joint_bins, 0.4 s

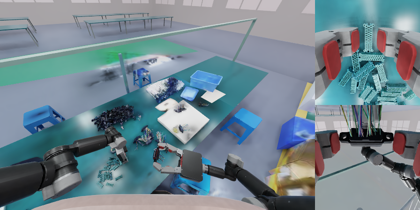R joints -84 93 -92 43 100 -77 -132, 327 -10 295, 24 97 4, -97 24 4, 86. L joints -122 -110 141 -18 -16 54 19, 400 249 13, 0 0 -100, -89 -45 0, 37. Torso joints 249. Base. Camera 80 -2 960, 71 -1 -70, 0 -100 2

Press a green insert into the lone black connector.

120 128 126 148 128 131 141 196 122 124 135 145 116 117 132 64 125 128 128 128
